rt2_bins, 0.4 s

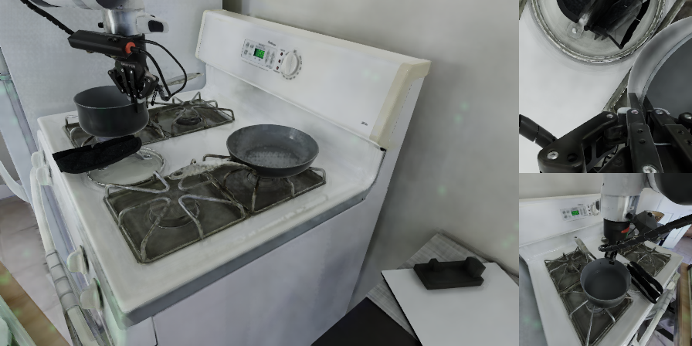R 481 224 110, 0 0 -100, -27 96 0, 5. Camera 68 -461 420, 68 50 -55, 62 -78 6

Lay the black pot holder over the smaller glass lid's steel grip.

0 139 126 131 131 129 128 255
